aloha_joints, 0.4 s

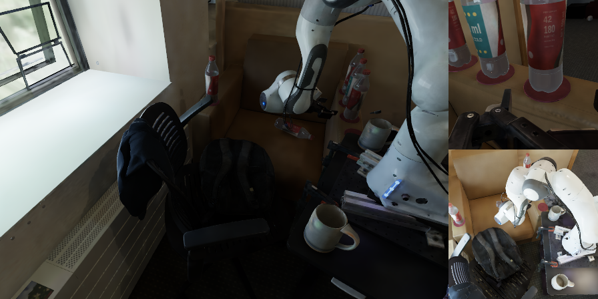R joints -26 53 1 -113 -74 98 -8, 291 -403 0, -61 -76 -22, -76 64 -12, 88. Camera 119 683 588, 43 -63 -65, -82 -57 1
[-0.453, 0.927, 0.017, -1.969, -1.285, 1.718, -0.141, 1.00]

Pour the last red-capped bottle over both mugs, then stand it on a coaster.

[-0.738, 1.118, 0.103, -1.668, -1.145, 2.220, -0.001, 1.00]
